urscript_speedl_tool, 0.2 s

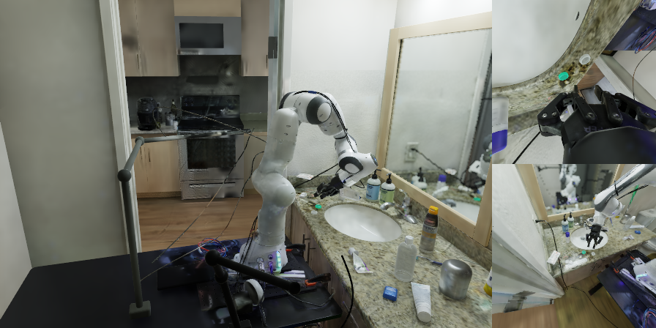R 377 659 1553, -60 69 40, -78 -40 -48, 46. Camera 744, 0 30 95, 100 0 0

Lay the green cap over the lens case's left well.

speedl(in_tool([-0.046, -0.035, 0.013, 0.34, 0.35, 0.54]), a=5)
rq_move(123)
